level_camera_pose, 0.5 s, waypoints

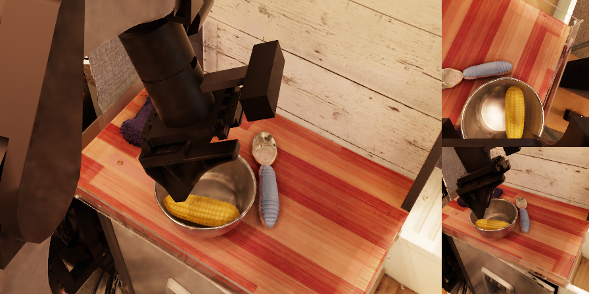R -44 542 347, 33 91 -26, -18 -21 -96, 46. Camera 608, 0 81 58, 100 0 0
R489636337533591474482479404046

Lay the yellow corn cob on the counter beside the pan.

R494646334542586472482478404047
